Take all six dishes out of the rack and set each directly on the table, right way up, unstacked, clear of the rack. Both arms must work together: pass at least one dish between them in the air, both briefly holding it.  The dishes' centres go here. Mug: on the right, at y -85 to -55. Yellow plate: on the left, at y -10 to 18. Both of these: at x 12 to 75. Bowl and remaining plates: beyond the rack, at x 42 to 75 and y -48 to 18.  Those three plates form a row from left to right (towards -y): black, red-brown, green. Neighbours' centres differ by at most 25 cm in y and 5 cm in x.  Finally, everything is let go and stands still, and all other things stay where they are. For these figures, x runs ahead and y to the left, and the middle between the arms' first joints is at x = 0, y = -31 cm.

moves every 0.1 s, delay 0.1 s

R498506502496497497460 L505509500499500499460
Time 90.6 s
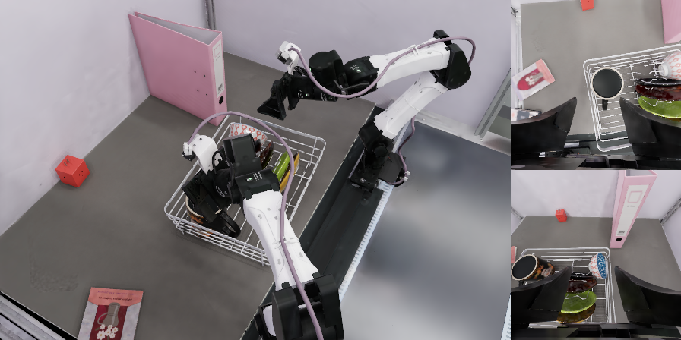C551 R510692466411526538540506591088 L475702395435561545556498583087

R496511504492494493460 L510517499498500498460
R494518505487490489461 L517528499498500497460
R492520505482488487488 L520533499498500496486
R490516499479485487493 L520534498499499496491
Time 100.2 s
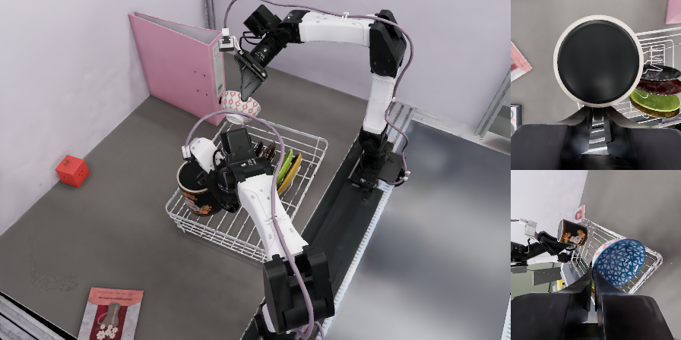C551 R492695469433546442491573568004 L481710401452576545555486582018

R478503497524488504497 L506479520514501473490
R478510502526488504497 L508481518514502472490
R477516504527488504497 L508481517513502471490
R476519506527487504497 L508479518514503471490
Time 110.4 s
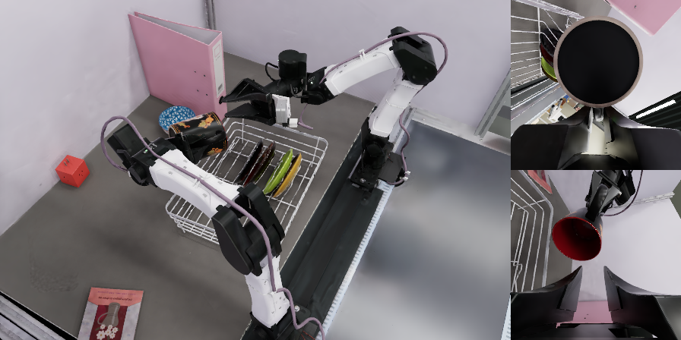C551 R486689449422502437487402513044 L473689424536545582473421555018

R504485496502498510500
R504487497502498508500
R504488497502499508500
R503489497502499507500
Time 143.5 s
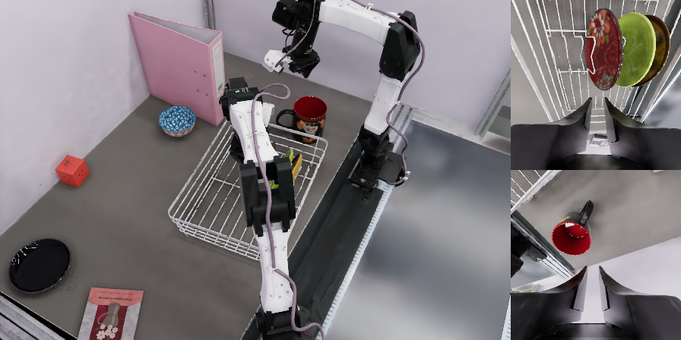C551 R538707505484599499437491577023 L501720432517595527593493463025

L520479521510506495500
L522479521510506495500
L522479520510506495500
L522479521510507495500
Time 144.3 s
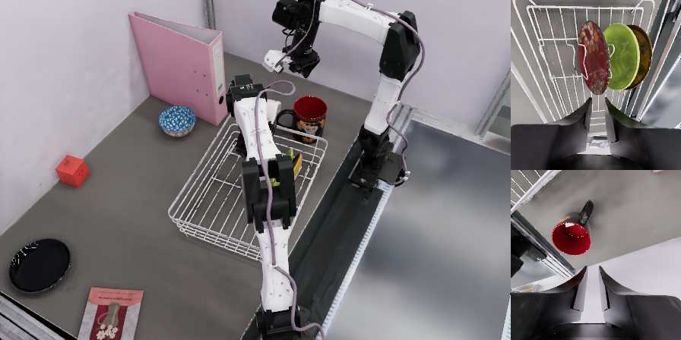C551 R538707505484599499437491577023 L506720434522594526591489461025

L512480517510505497500
L512480517511505498500
L510482515510504498500
L507488511507503499500
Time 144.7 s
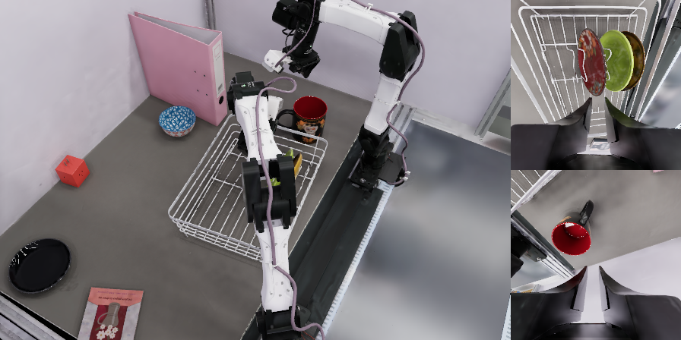C551 R538707505484599499437491577023 L508718436524593528591489459025

L502490509506502500500
L499492507505501501500
L498495504504501501500
L498498501
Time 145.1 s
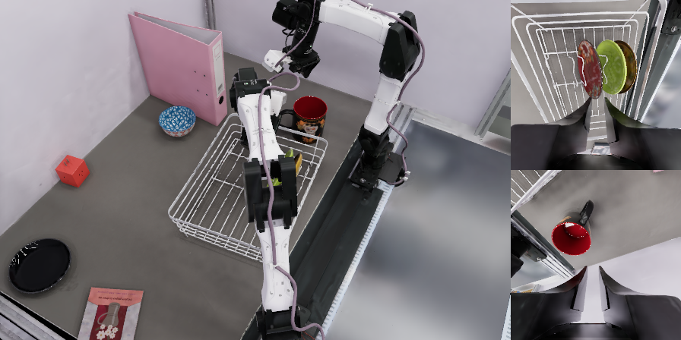C551 R538707505484599499437491577023 L509716438526591532590489457025

L499498499
L499499497
L499499496
L499499496
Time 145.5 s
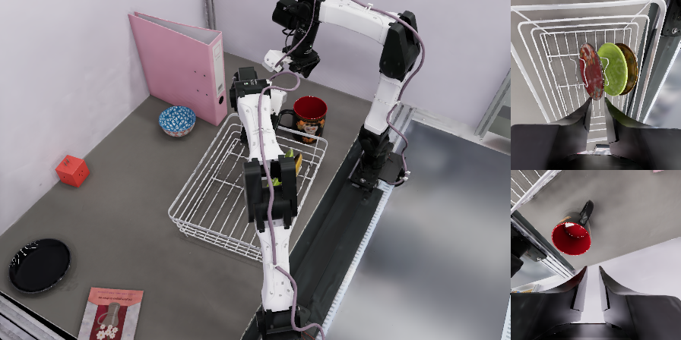C551 R538707505484599499437491577023 L509715439526591533589491456025

L499499496
L500500497
L500501497
L500502498
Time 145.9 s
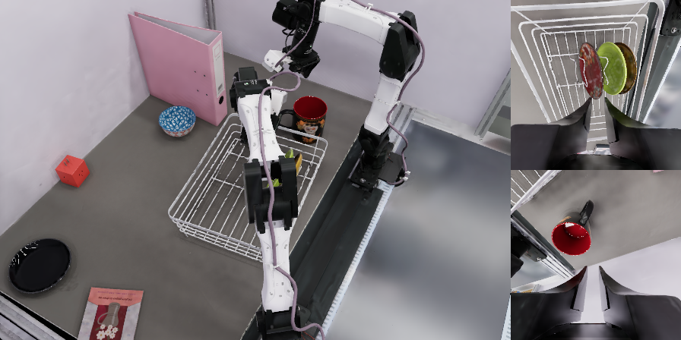C551 R538707505484599499437491577023 L509715439526591534589491456025

hold
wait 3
L503502499499499500500
L506504499
L508506499499497500500
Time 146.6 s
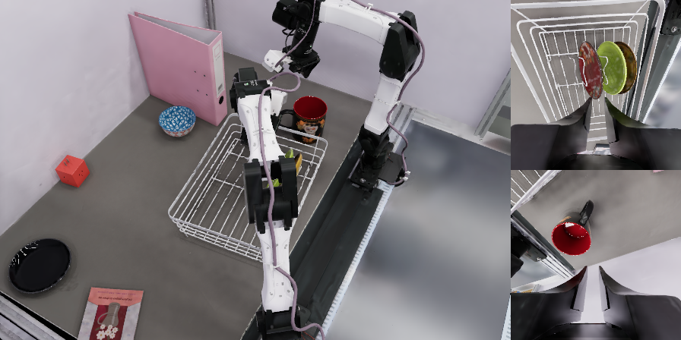C551 R538707505484599499437491577023 L509715438526591533589491456025

L510506500500497500500
L508502502501496500500
L504499504502497500500
L501504508502497501500
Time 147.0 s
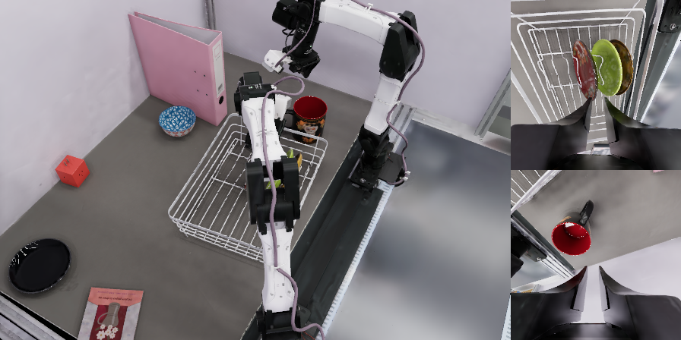C551 R538707505484599499437491577023 L512718437527591531589489456025

L502511509501497501500
L504518510501497501500
L505522512500497501500
L505522513501497501500
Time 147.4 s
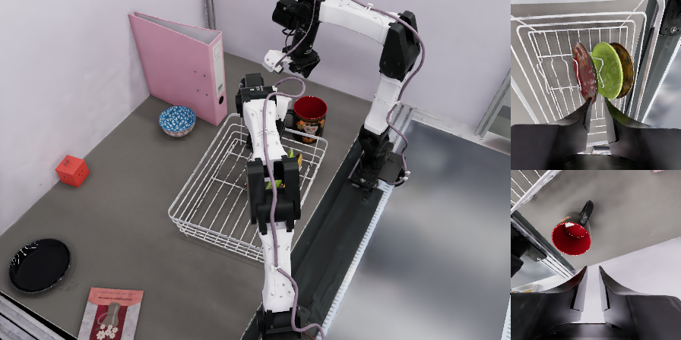C551 R538707505484599499437491577023 L513720438527591532589489456025

L504520514501497501500
L502518511500497501500
L500515509499497501500
L499513507499497501500
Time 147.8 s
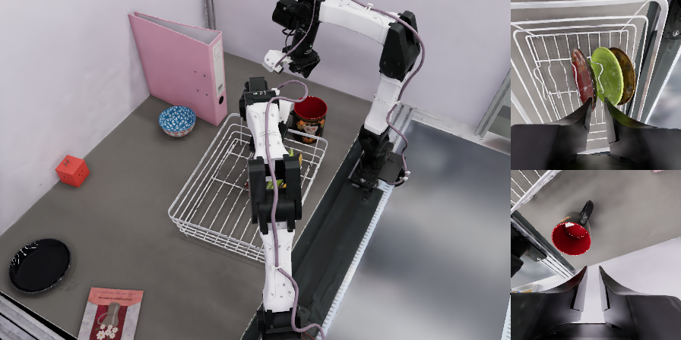C551 R538707505484599499437491577023 L515723440527590534589490456025

L499513505498497501500
L499513504498498501474
L499513504497498501474
L499512504497498501484
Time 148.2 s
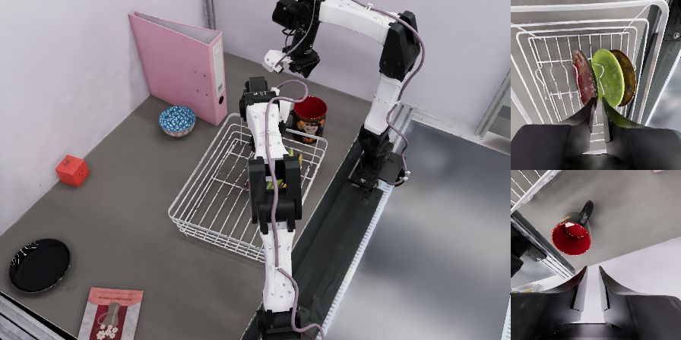C551 R538707505484599499437491577023 L515723441526590535590491457011

L500511503497498500493
L500511503497498500493
L500511503497498500493
L500506503497498499493
L499501503496498497493
L498490503496499494493
L497480503495499491493
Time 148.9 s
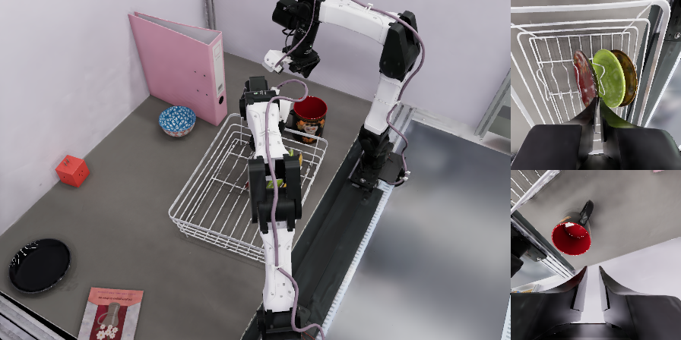C551 R538707505484599499437491577023 L515723441526590534590490457007

L501466500497500488494
L502453496500500485494
L507442489505502486494
L511437485510503487494
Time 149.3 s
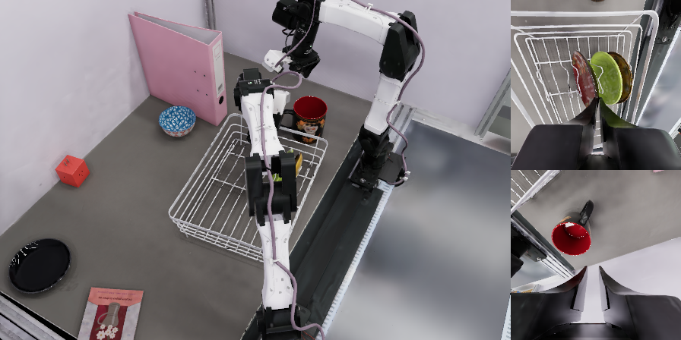C551 R538707505484599499437491577023 L514718442533590530589481458006

L514437482514505489494
L516431479519506489494
L516425477525508488494
L515425478528509487494
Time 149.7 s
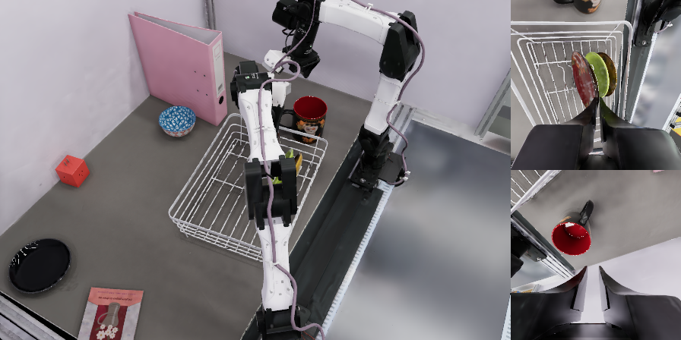C551 R538707505484599499437491577023 L517708439540585534587477456006

L511441488525508490495
L507457498520507493495
L506472505515506495495
L505480506511505496495
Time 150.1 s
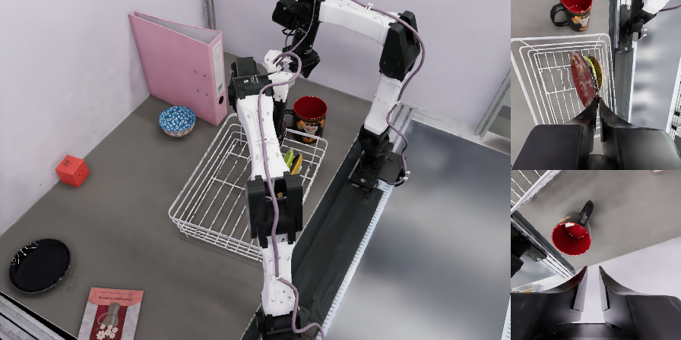C551 R538707505484599499437491577023 L519696433547576544584477450006

L504481504510504497495
L503480504510504497495
L503481503510504497495
L502482501508503498495
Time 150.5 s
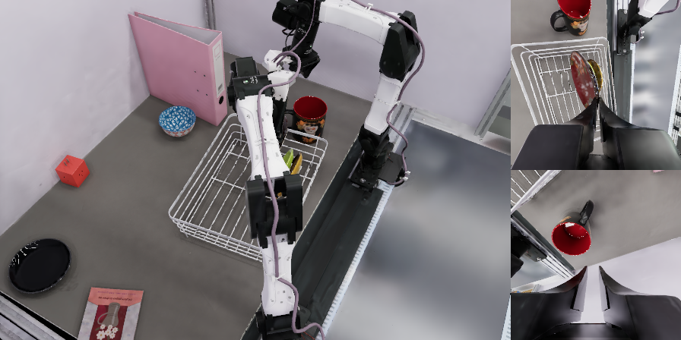C551 R538707505484599499437491577023 L520695434549574546582477448006

L502485500506502499495
L502490499503501500495
L501495499
hold
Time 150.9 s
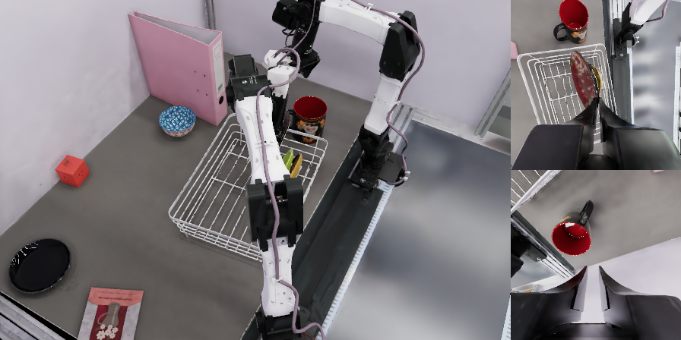C551 R538707505484599499437491577023 L520691434552570549581479445006

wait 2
R498501490498498500500 L490497501500497505495
R497503480497496501500 L480496501501494509495
R494505467494493501500 L466496500500490515495
R493505457492491502500 L453499498499486520495
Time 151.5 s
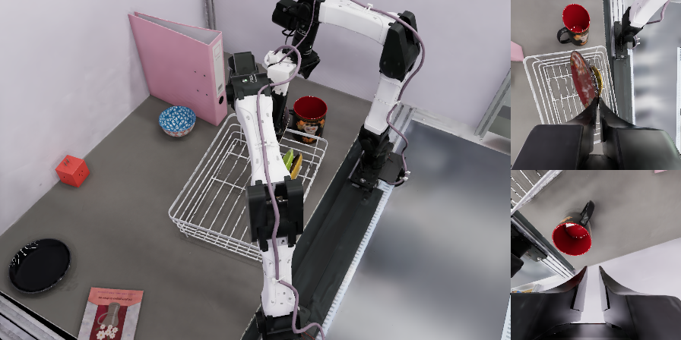C551 R538708504485599498436492576023 L519689435549570552582483445006

R491502452491490504500 L444500497498483523495
R491501450490491505500 L441501496497482525495
R492501450490491505500 L440503495496481525495
R492502449489491504500 L440504495495481525495
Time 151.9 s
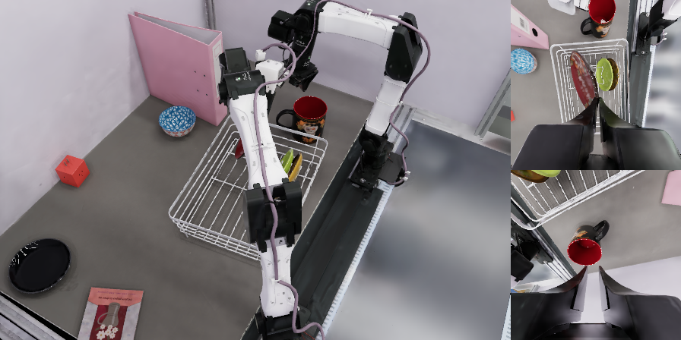C551 R535710492486598490428497569023 L506687435530576557590498456006

R492503450489491504500 L439508495493481524495
R492503450488491504500 L438510495492481523495
R492503450488491505500 L438516496491481521495
R491502450488491505500 L438524498489481520495
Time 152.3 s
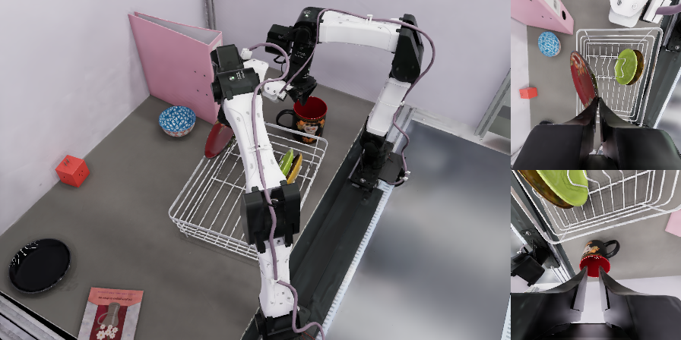C551 R534712478488597479421503561023 L493685434507580560594514469006

R490502449488491506500 L438531499487481518495
R489501449488491506500 L438532500487481518495
R489501449487491506500 L438530500488481517495
R489501450487491506500 L438527499489481517495
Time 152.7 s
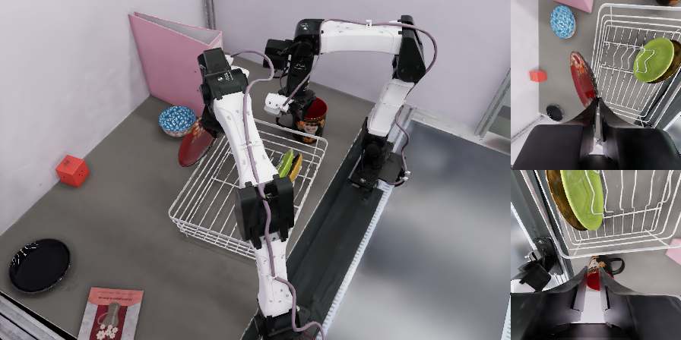C551 R533714465490595469415508552023 L479691433490585552596523481006

R490501449487491506500 L437524500490481518495
R490501449487490506500 L438524500490481518495
R491500453487491506500 L438525499490481518495
R491499457488492505500 L439526498490481518495
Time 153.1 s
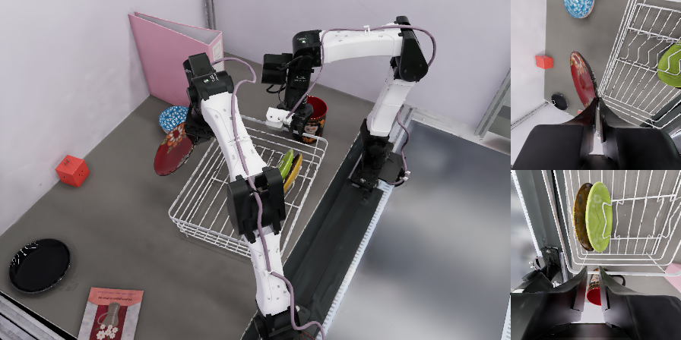C551 R531716452492591460410510542023 L466697433476587543595531491005

R492499470490496504500 L438527496490480518495
R494498480493498504500 L438526495490480518495
R495498487494499503500 L438525494491480518495
R496498490495499502500 L439525493491480518495
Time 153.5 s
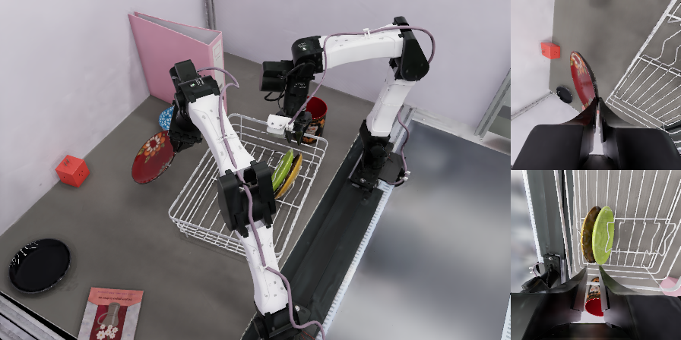C551 R530716445491589455408510537023 L453704433463587534592539500005

R497497491496499502500 L440525491491479519495
R497498491496499502500 L440525491491479519495
R497498492497499502500 L441525490491479520495
R498498494497499501500 L441524489491479520495
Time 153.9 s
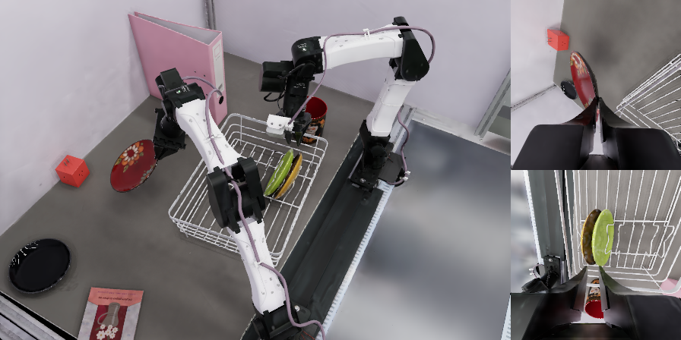C551 R529716444491588453408510537023 L440711432452584524588547508005

R500499497 L441524487491479521495
L442523486491479521495
L443524485491479522495
L444524484491479522495
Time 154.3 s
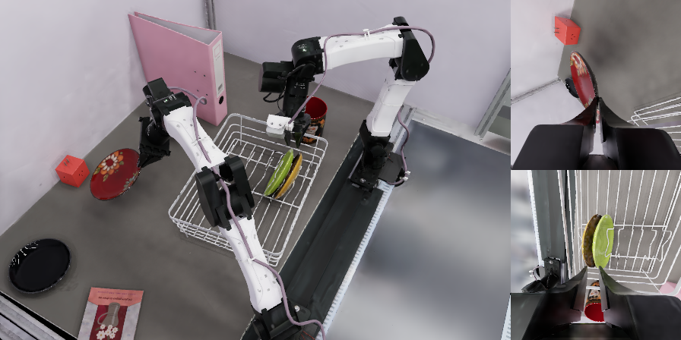C551 R529716442490587451407510536023 L427719432442580515581556516005

L445524483492479522495
L447525483492479522495
L449525483492480522495
L451526483492481523495
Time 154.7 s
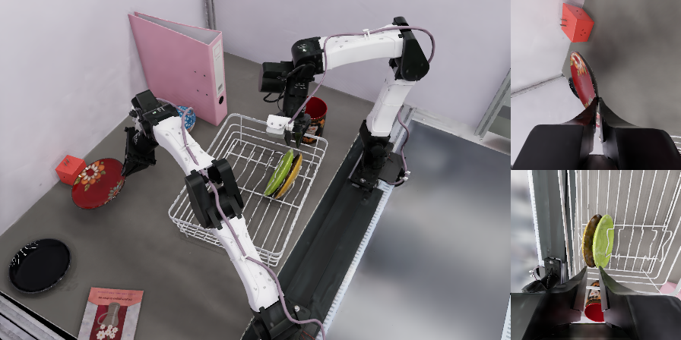C551 R529716442491587451407510536023 L414728431432573506572565523005

L456529484492483521495
L460531485493485520495
L470521485493487518495
L477520486493489516495
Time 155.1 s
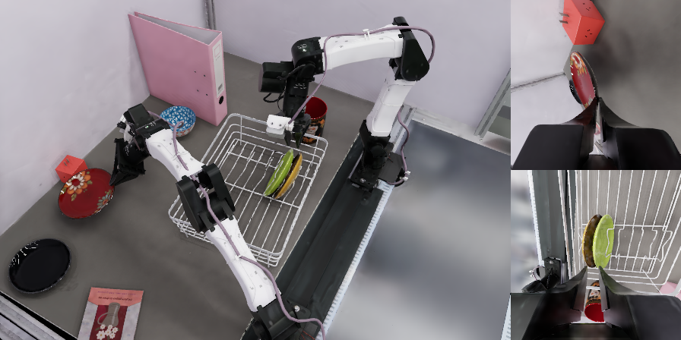C551 R529716442491587451407510536023 L405737431426567500564572527005

L483519485492490514495
L487525484491490512495
L490526481490490509495
L493529479489490508495
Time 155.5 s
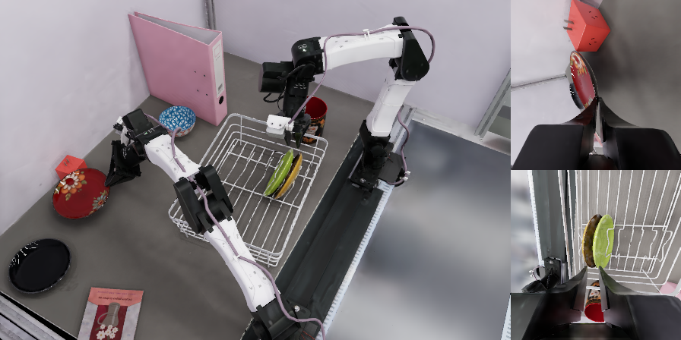C551 R529716442491587451407510536023 L400741433421561501558575531005

L495529478489491507495
L495528479489491507495
L495525479489491507495
L494520480490491507495
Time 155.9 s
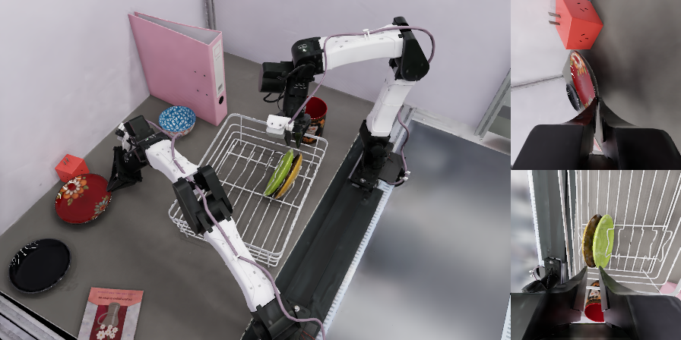C551 R529716442491587451407510536023 L400747433421561500558576530005

L495519479490491507495
L495520478490491507495
L496522478490491507495
L496521477490491507495
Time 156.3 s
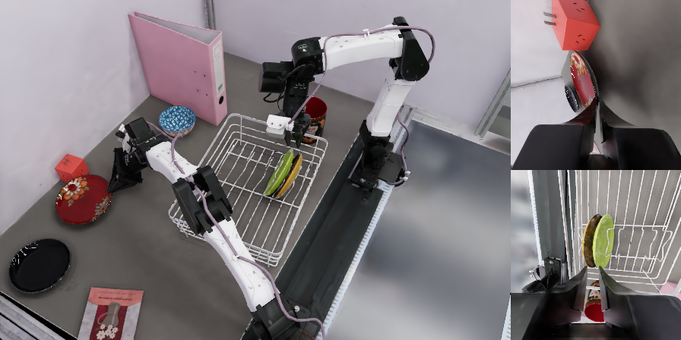C551 R529716442491587451407510536023 L400749433420561500558576531005

L496517478490491507495
L496515478490491506495
L497514478490491505495
L497514478490491505495
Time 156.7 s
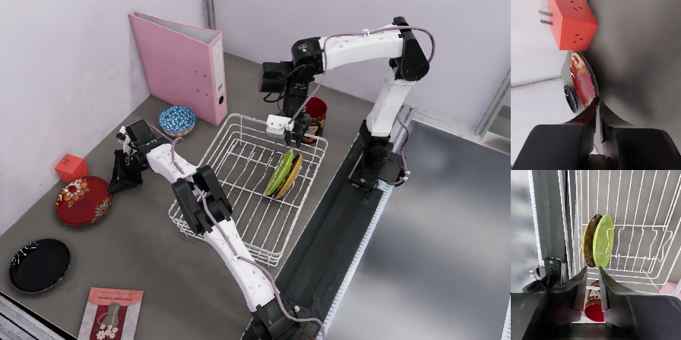C551 R529716442491587451407510536023 L400750433420560500557576531005

L497514478490491505495
L497513479490491505495
L498510481491492504495
L499505484493494504495
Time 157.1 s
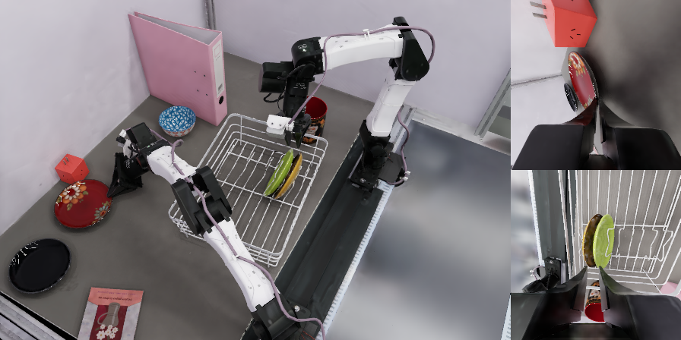C551 R529716442491587451407511536023 L399752432419558496555578530005

L499501489496496502495
L500499493499497501495
L500498496
L501498498
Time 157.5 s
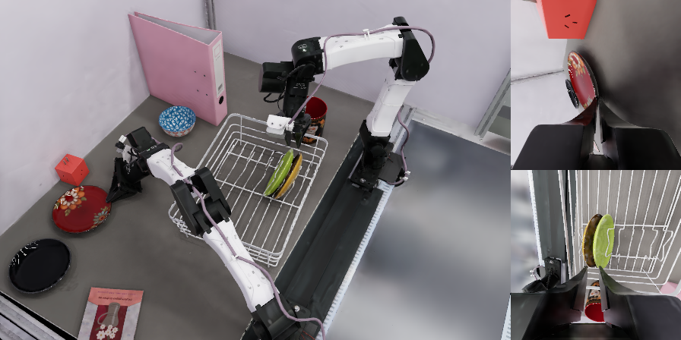C551 R529716442491587451407511536023 L398754428417555490551581527005

L502498499
L502498499
L502498500
L502498500
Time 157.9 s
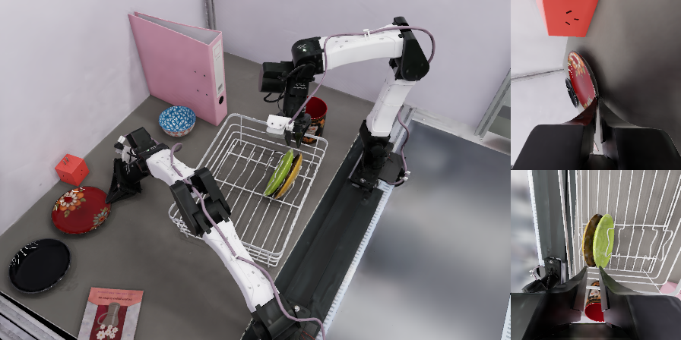C551 R529716442491587451407510536023 L398754427417555488550582528005

L502498502
L502498501
L501498502
L501498501
L501498502
L501498502
L501498502
L501498502
R497505496500501501500 L501499501500501500527
R495510491 L501499501500501500527
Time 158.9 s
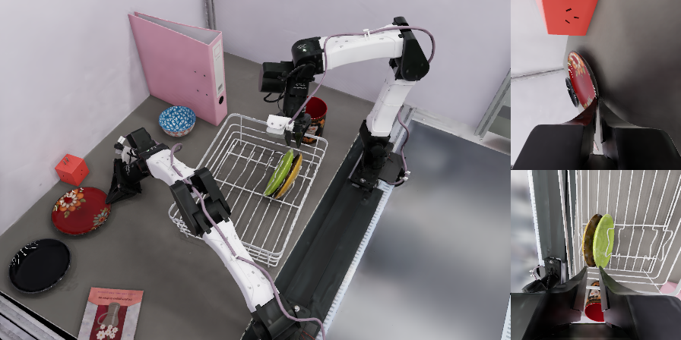C551 R529716442491587451407510536023 L398754427417555488550582528006

R493516487500502501500 L501499501500501500524
R489519483500502502500 L502503502
R487520483500502503500 L507499503
R486520485500503503500 L512495503
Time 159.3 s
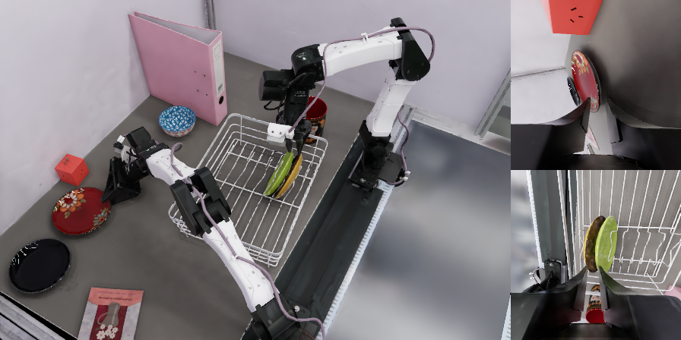C551 R530720439492587452407511536023 L398752426417554487549583528031

R486518487500503503500 L520487504
R486522486 L527479507
R487522487 L534475511
R488522489 L538472514504500501500
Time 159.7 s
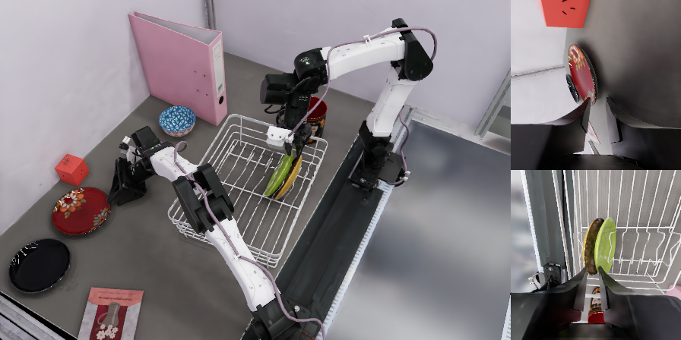C551 R529721438488587452409509539024 L404752426418556487552582525031

R488522490 L538469509505498500500
R489523491 L536469501506497499500
R489523491500498499477 L532468490507495497500
R489523492500498499477 L530467483508494496500
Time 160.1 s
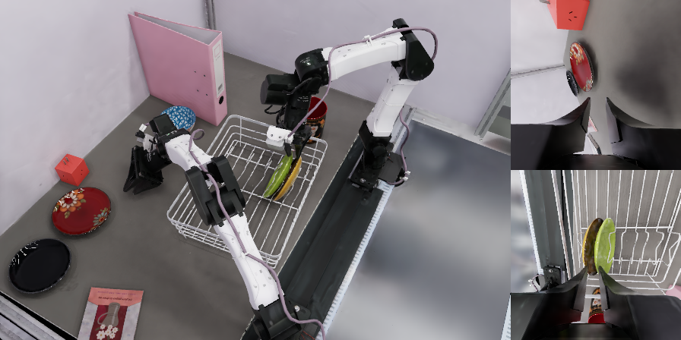C551 R528721437486587452409508540020 L416744430420559491555579527031

R491521492500498498484 L526465480511494495500
R496518494500498497495 L524466478512495494500
R497518494500498497495 L522469475512495493500
R497518494500499496495 L520472475513495492500
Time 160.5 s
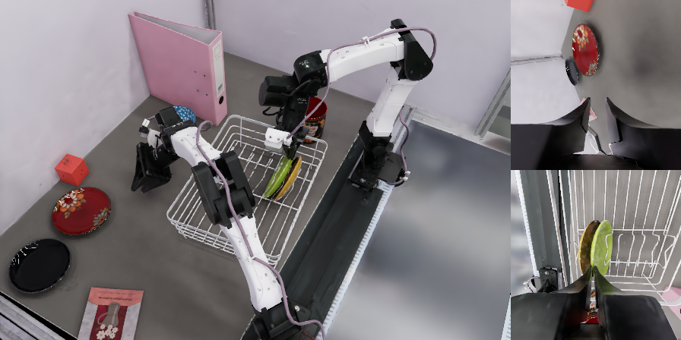C551 R527722437485586452408506539006 L425734423423564491557574536031

R497514494499499495495 L518474474513495492500
R496509494499499494495 L516476471513495492500
R496502494498498492495 L514477469513495492500
R495494495497499491495 L513477469514495493500
